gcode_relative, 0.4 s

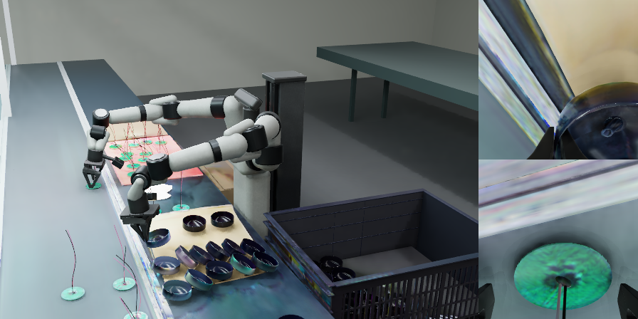R 578 -273 17, 16 -4 -99, 26 96 0, 76. L 486 332 62, -12 4 -99, -88 46 12, 4. Base. Camera 713 1761 822, -32 -88 -34, -94 34 0

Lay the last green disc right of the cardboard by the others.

T1 G91 G1 X1.9 Y5.2 Z-6.1 A0.2 B-0.4 C0.4 S44.9
T2 G91 G1 X0.0 Y0.0 Z0.0 A0.0 B0.0 C0.0 S0.0
